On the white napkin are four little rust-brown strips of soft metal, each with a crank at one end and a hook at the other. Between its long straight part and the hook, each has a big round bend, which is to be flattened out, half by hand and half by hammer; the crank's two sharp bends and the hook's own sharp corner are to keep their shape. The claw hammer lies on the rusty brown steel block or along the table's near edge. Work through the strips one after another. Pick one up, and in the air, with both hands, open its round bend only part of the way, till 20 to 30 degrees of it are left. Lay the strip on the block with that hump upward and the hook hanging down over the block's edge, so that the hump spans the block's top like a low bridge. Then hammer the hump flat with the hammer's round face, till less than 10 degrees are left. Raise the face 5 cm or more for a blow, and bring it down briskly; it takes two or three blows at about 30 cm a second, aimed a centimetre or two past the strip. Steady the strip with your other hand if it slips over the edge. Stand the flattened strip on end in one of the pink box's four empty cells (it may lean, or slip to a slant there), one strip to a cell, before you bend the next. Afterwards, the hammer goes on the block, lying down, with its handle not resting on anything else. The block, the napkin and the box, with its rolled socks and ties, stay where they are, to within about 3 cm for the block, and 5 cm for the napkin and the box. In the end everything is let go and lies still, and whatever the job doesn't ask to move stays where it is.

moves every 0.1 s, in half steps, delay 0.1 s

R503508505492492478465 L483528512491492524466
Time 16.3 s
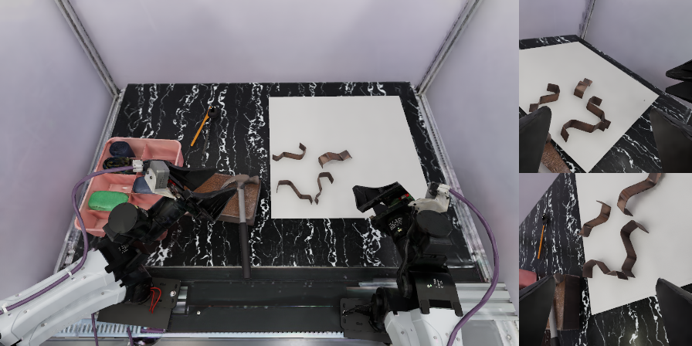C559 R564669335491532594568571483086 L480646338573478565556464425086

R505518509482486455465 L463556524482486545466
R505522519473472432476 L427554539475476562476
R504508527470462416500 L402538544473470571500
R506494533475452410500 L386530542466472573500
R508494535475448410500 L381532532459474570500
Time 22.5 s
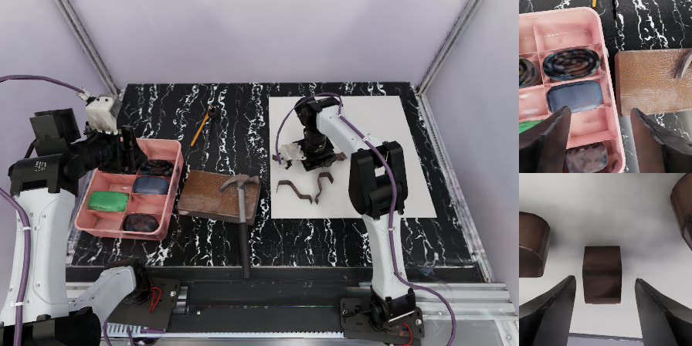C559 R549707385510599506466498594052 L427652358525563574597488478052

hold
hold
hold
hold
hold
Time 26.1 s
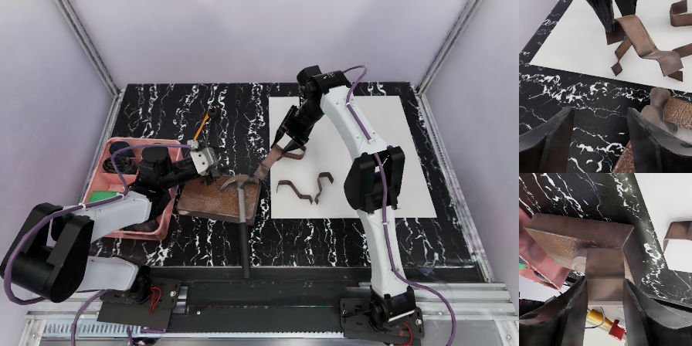C559 R511686379452588499575541448029 L482673367587512548541535416047

R452438521467574540490
R463426517479558535490
R473422514493536528490
R479428516502522523490
R485438516508512519490
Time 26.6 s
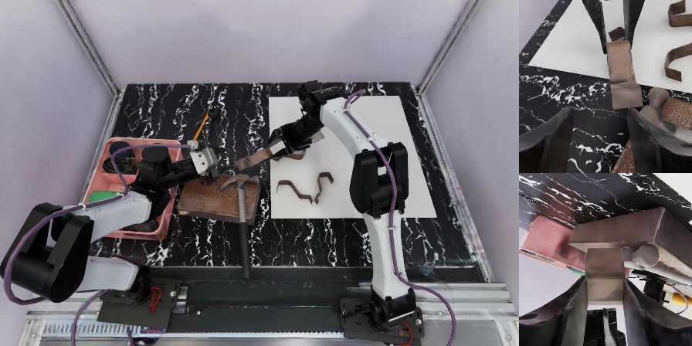C559 R505688379442582498545530416029 L482673367587512547541535416047

R488442511509508518490
R491444508510504516490
R492444507511504514490
R494444508511502512490
R497458507508502509490
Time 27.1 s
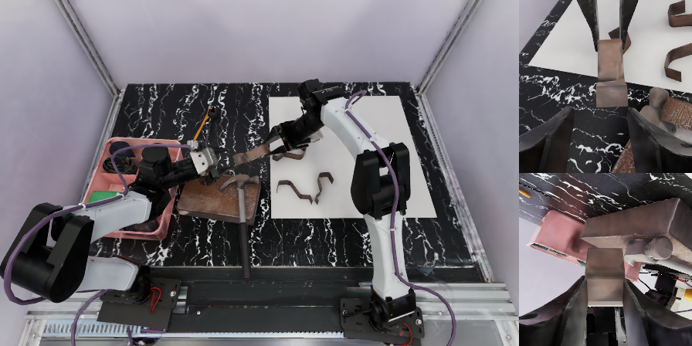C559 R504685380439579501540532414029 L482673367587512547541535416047

R501480506503500505490
R501500506
R502506504
R502508504
R500508503
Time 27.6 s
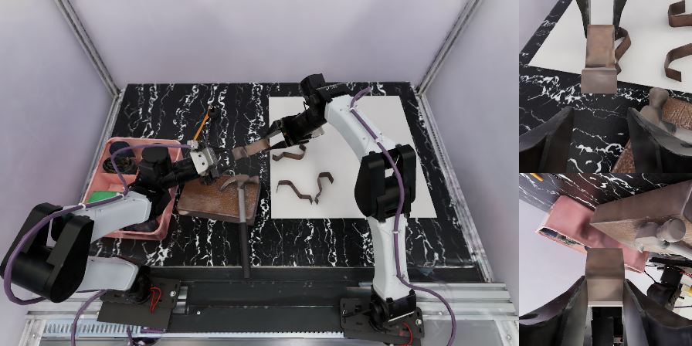C559 R504680380436576503539536415029 L482673367587512547541535416047

R500506503
R500508503
R499510502
R501514498
R501516498
R501514498
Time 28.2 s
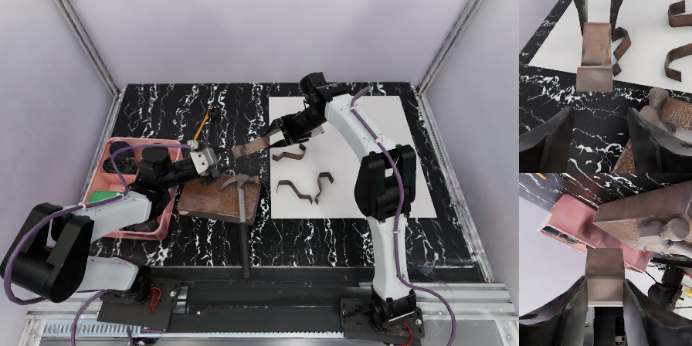C559 R504679381435576504538537415029 L482673367587512547541535416047

R501508498
R501502498
R501498498
hold
hold
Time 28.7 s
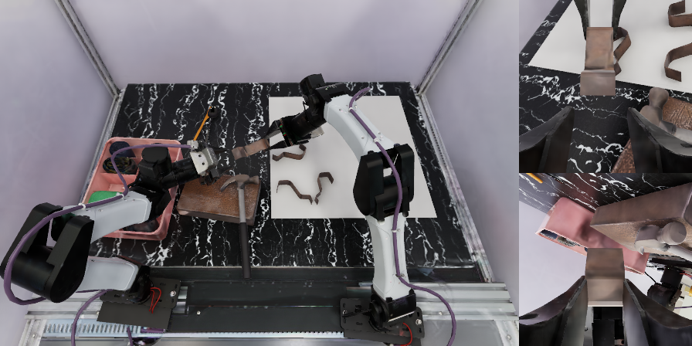C559 R504681381436577503539535415029 L482673367587512547541535416047

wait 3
L518502509
L530502517
L540504524
L534502522
L528498523503496500500
L524492522503494500500
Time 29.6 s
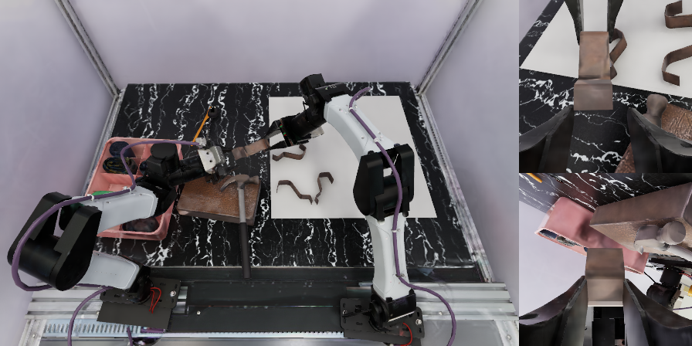C559 R504680381436577503539535415029 L486675369588514546539534414047

L525490523504496498500
L524494522
L522500520
L523500519
L523494519
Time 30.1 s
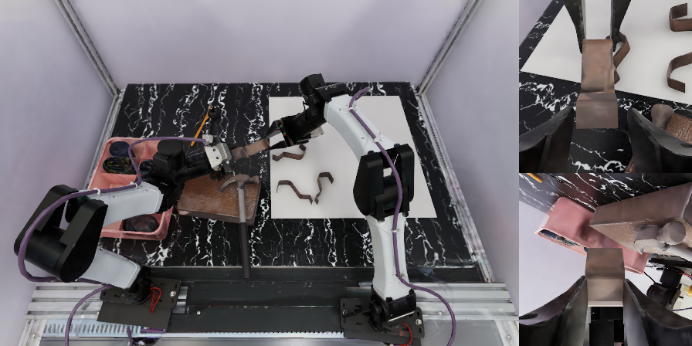C559 R504680381436577503539535415029 L489675371587515546539535415047

L520492516
L514492514
L511492512
L510492510
L508492509
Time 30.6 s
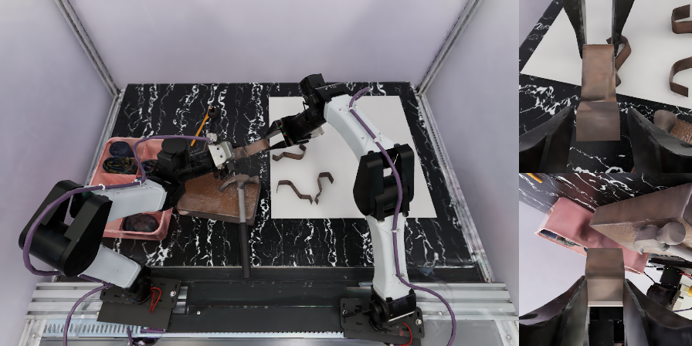C559 R504681381436577503539535415029 L491675372587515546539535415047

L509492508
L508494506
L506496505
L502496504
hold
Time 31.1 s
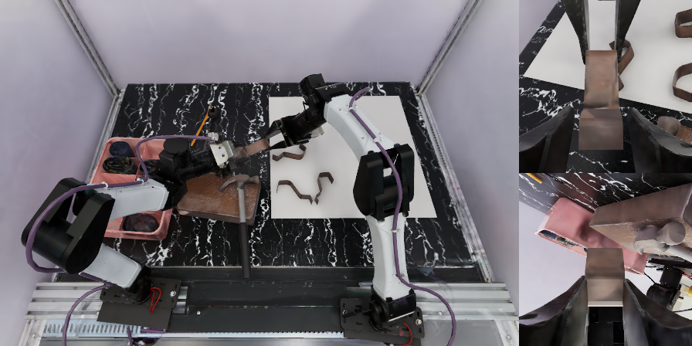C559 R504681381436577503539535415030 L492675373587513547540536416047

hold
hold
hold
L498502499499500502460
L498502499499500502460
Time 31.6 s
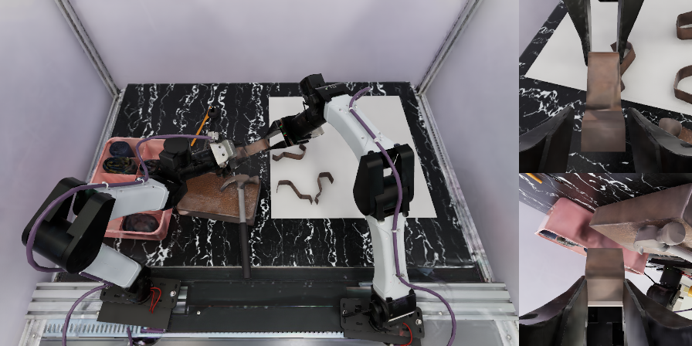C559 R504681381436577503539535415030 L492674373587513548541536416040

L500502500499500502467
L500500500499498502472
L498500499499498502472
L497500500499498502472
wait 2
R502508501501502498490 L494510501496498505490
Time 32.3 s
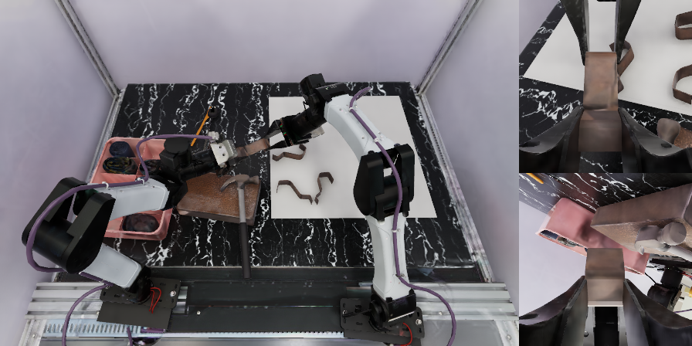C559 R504680381436577503539535415029 L492674373587513547540535416029

R504516508 L492518501495496506490
R509524515506506489490 L490524497489492514490
R513532519508510481490 L489530494484490523490
R516530518510512478490 L487526494482486529490
R516526515511514473490 L485522493482486529490
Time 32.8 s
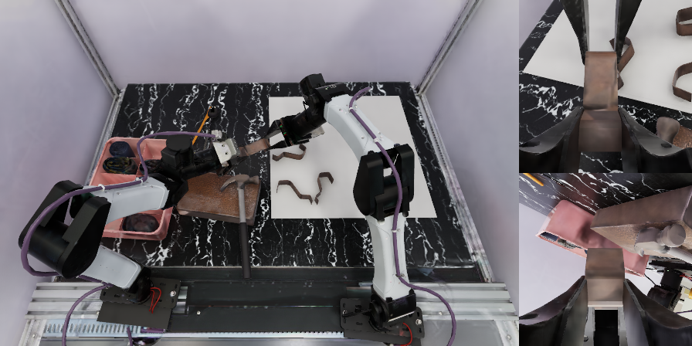C559 R504681381437578504539535415029 L492675373585519549541535416029

R519518515514516470490 L486516491483488527490
R520506516518518468490 L489508491487490526490
R525500517519518467490 L491502492488490524490
R526500516519518467490 L491500492488490524490
R526502516518518468490 L491502492488490524490
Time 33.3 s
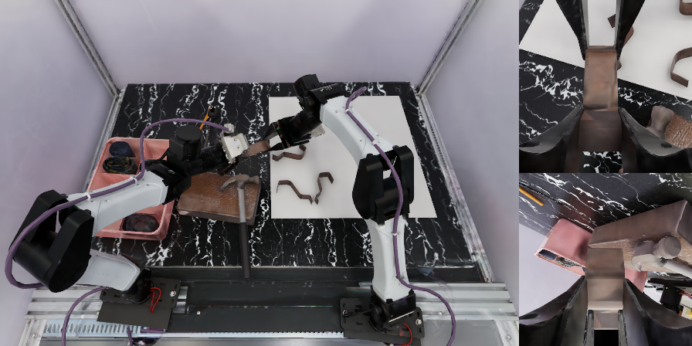C559 R504682381447584510539534415029 L493674373578534552542534416029

R527504514516520467490 L490506490487490526490
R518494507515516471490 L499494494491492521490
R511482499516514474490 L507482498496496515490
R510484498514512480490 L504486498500498510490
R511490499511510483490 L503492500
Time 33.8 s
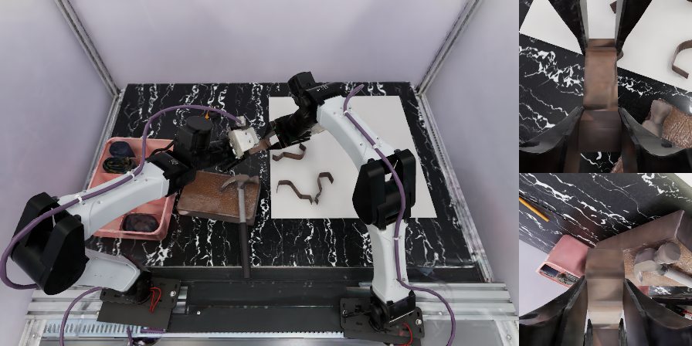C559 R505680382457589518539536415029 L493671372571545554542536416029

R510500500506508487490
R507506498503506490490 L498506499
R507504498502506491490 L498506499
R507504498502506491490 L498504499
R507504498502506494490 L498504499
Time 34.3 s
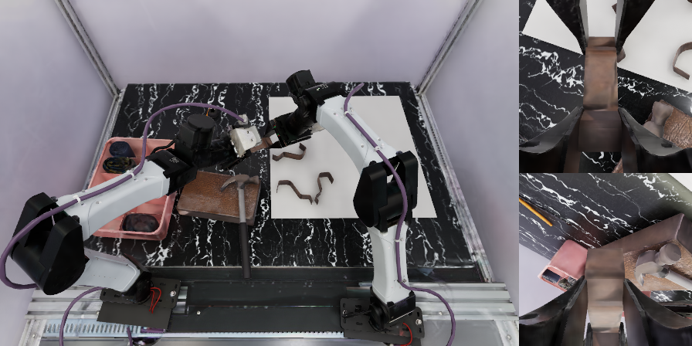C559 R505679382461590521539537415029 L494670372570545555542537417029

R508502499501504496490
R507500501
R504500501
hold
hold
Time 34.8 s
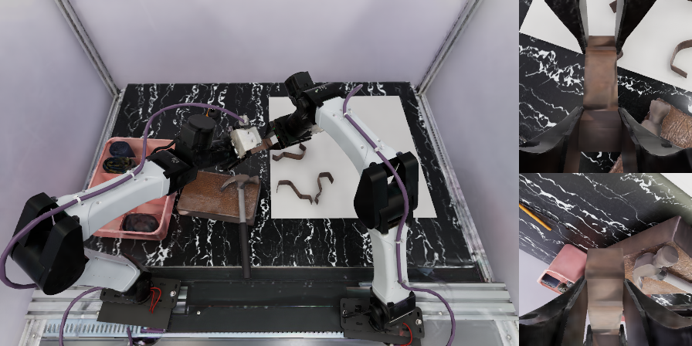C559 R505680381464590522538536415029 L494671372570546554541536416029

R502500501501500498519
R502500501500500500519
R502500501500500500518
R495496496
R494496495 L504498501
R494496495 L504496501
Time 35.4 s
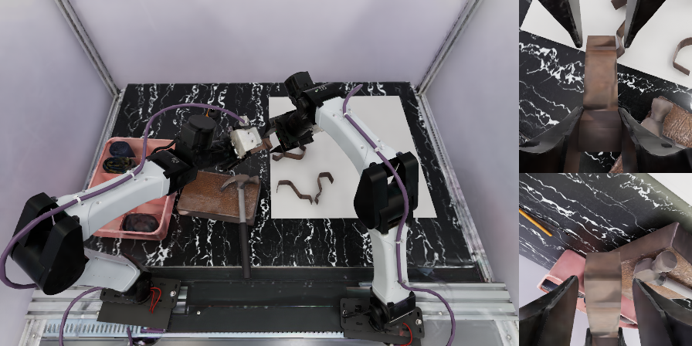C559 R506680382466591523538536415047 L493671372569547555541537417029

R494496495 L504498501
R495496496 L504496501
R495496496 L503496500
R506480479501490496500 L503498500
R519462464501482486500 L503498500
R501470444512456469500 L489516491487520500490
R478482436524434455500 L474536481475540505490
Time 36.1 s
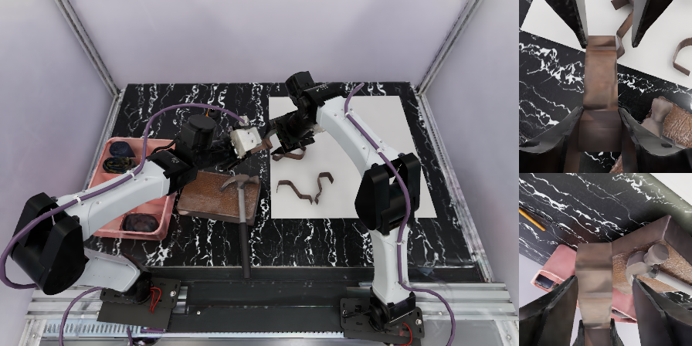C559 R507678379466592521542535416047 L494671372570547554540537416029

R455502425528418446500 L438550494464552497490
R442516419529410441500 L417556497455560489490
R450520426531410440500 L402554500454554468490
R462524439531412440500 L399542501456550449490
R467526445531414440500 L411536495464534445490
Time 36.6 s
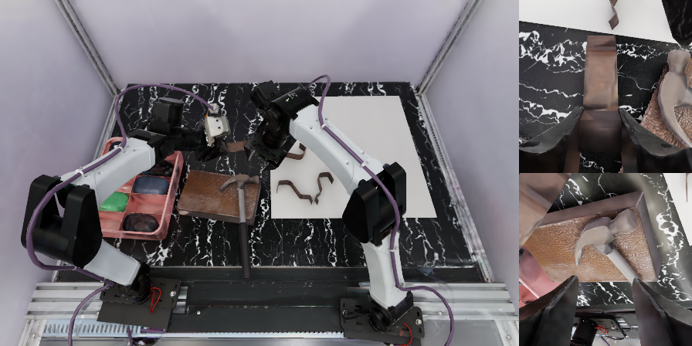C559 R496677362480596521584527453047 L476679379581550532526519405029

R462526449531414440500 L424528498470520448490
R461532456526428449500 L467508484480516461490
R462536461520442457500 L497492475486514473490
R481534485514466467500 L517482473491514482490
R495526506510482478500 L517484473491512485490
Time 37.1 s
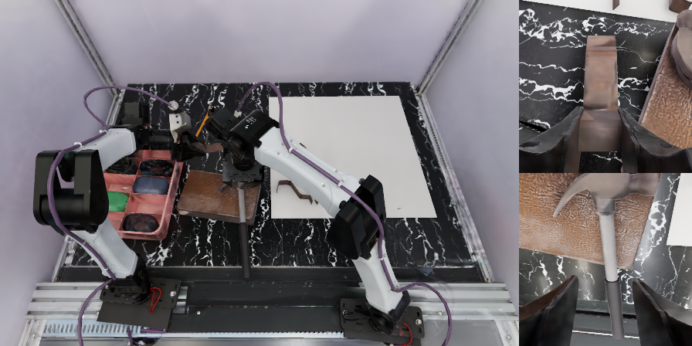C559 R486678347492596528600508501047 L462685383591536523523504403029

R506522521510494485500 L514488473489510488490
R507520523507498488500 L513490474488508490490
R504520521506500489500 L510494478489506491490
R504520521506500489500 L508498483489504494490
R503518518505500491500 L506502487493502497490
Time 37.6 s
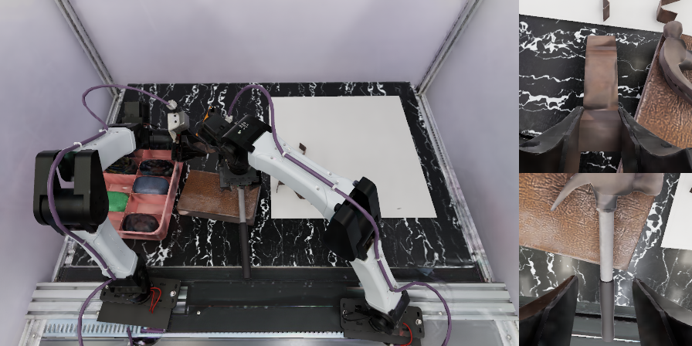C559 R486680347495595530600503506047 L463683381593532519520501402029

R501512511505500494500 L502502491
R499504507 L500502497
R499496504
R496496502
R494496501
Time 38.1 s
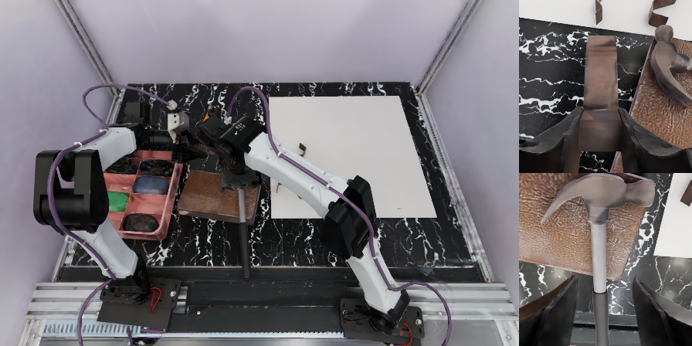C559 R487682349500595532600498506047 L464683380594531517519499402029

R494496501
R494496501
R496498499
R496498499
R496498499
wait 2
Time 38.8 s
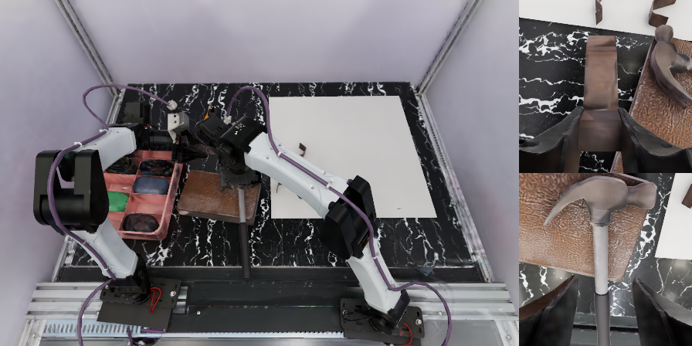C559 R487682349499595532600499506047 L464683380594531517519498402029

R496524502
R495550506
R494572508
R496578505
R492564507
R491556508
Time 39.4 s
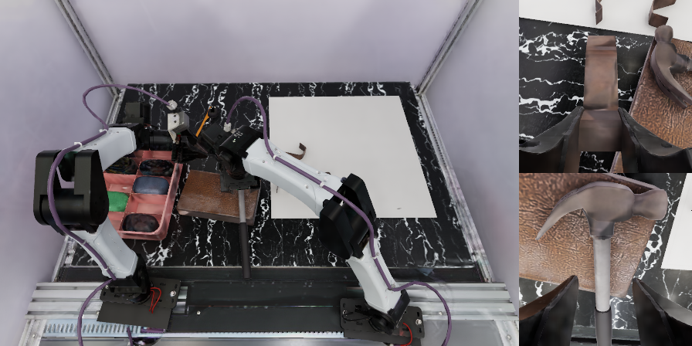C559 R486690350499595532600499506047 L464683380594531517519498402029

R495542506
R499544502
R504546498494500498500
R508550496494500495500
R509550495492500494500
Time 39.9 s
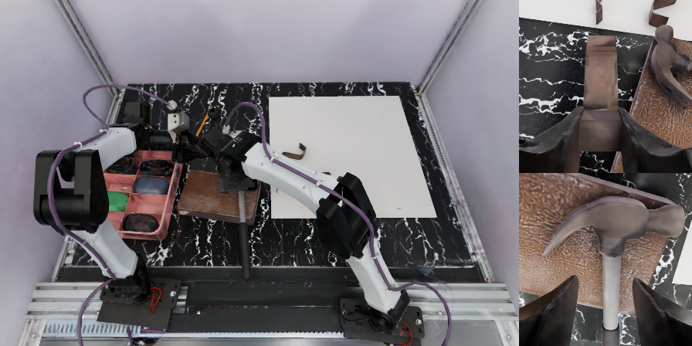C559 R484694352496594535600502506047 L464683380594531517519498402029

R509544495494500495500
R511546493494500495500
R512546492494500495500
R511542493494500495500
R509536495493500497500
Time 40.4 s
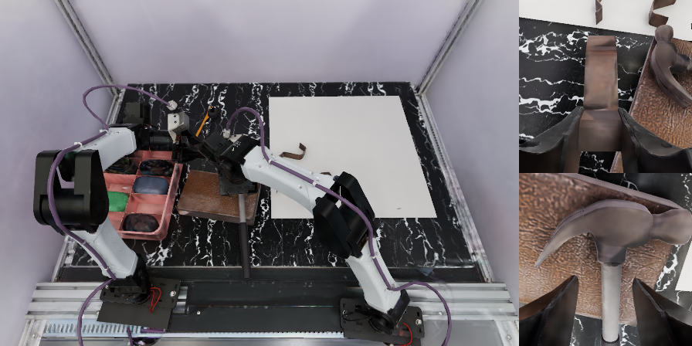C559 R484698352497594534600501506047 L464683380594531517519498402029

R509530495493500497500
R511530493494500495500
R512530492492500494500
R512530492492500494500
R513530490492500494500
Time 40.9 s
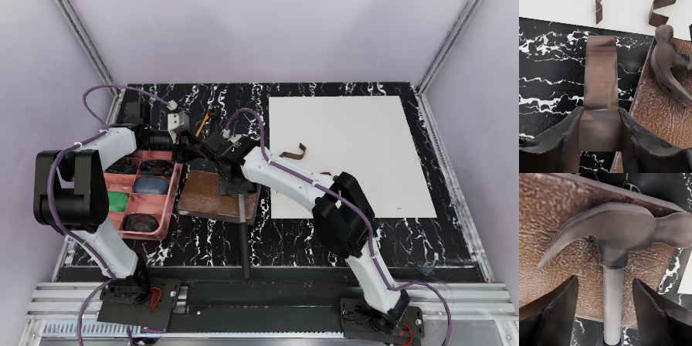C559 R483698352496594535600502506047 L464683380594531517519498402029

R512528492494500495500
R511518493494500498500
R504508498
hold
hold
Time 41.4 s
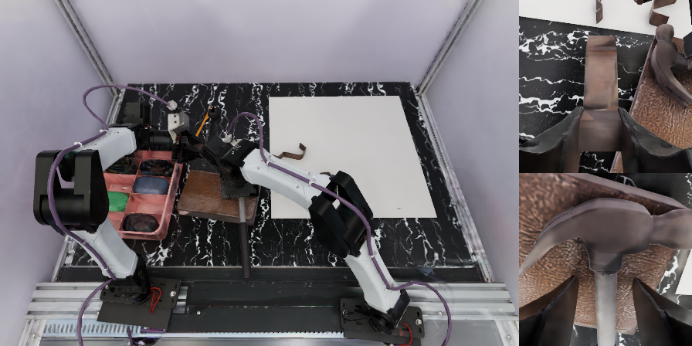C559 R485702351499595532600499506047 L464683380593531518519498402029

hold
R499500502499500502460
R499500502499500502460
R500500500500502500464
R498500499500500500484
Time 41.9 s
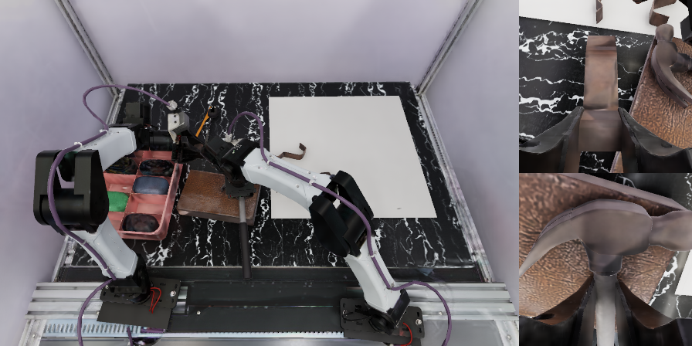C559 R485702351498595531600500507017 L464683380593531518519498402029

R498500499500500500484
R498500499500500500484
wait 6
R495468496497502503490
R492436491496502505490
R474398497494508539490
R456360503494516575490
R457344512495522604490
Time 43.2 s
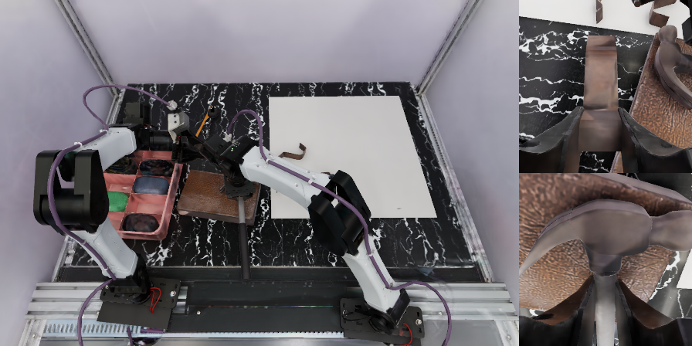C559 R484701350496596526600503506017 L464683380593531518519498402029

R458330517499526622490
R459324516502520631490
R453320516504512635490
R454314506507498637490 L514500473498510499490
R462302500512488641490 L530498444498520499490
